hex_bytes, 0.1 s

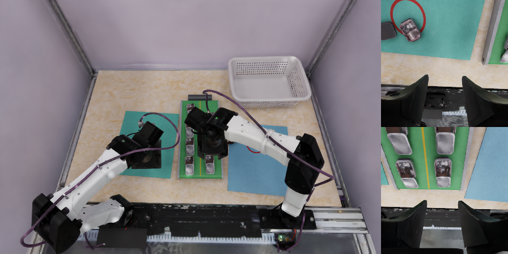R 53 823 361, -1 98 21, 100 1 -1, 54. L -179 834 332, 0 93 38, 100 0 0, 55. Camera 954, -3 86 51, 100 3 0

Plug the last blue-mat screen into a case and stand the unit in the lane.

7FE8017F98008008005F48008008008008008005FB
